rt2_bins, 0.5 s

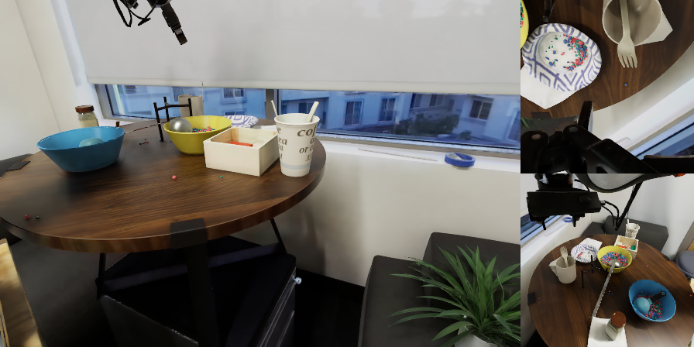R 663 334 258, 33 -20 -92, 50 86 -1, 87. Camera 161 -481 246, 64 64 -42, 70 -71 -2

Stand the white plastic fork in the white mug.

1 128 128 128 128 128 128 0
